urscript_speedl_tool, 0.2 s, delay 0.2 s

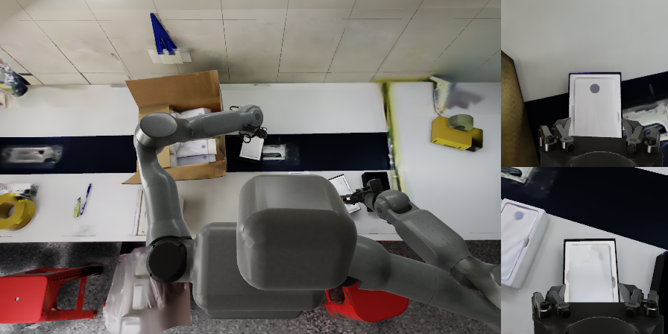R 421 1170 292, -13 93 35, 94 0 35, 76. L 14 1171 564, 5 97 25, 98 0 -20, 76. Camera 1291, 0 94 33, 100 0 0

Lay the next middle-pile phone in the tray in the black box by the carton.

halt
